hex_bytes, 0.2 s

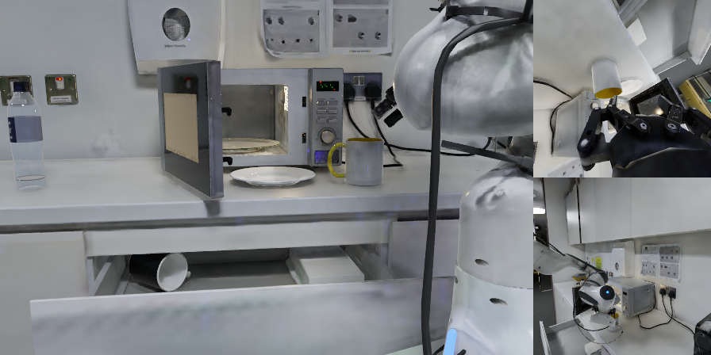R 227 72 999, -71 67 21, -48 -24 -85, 88. Camera 214, 0 18 98, 100 1 0

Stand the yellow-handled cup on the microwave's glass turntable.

88672871989278174E000
